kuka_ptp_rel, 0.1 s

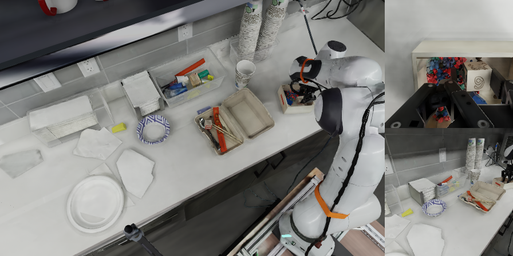R joints -28 23 -23 -120 14 141 -114, 372 -451 40, 1 0 -100, -81 59 -1, 45. Camera 173 421 1119, 34 -30 -89, -65 -76 1

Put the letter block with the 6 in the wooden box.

PTP_REL {A1 0.96, A2 -2.85, A3 -0.55, A4 -0.55, A5 -1.54, A6 -1.81, A7 1.40}
GRIP(44.5)
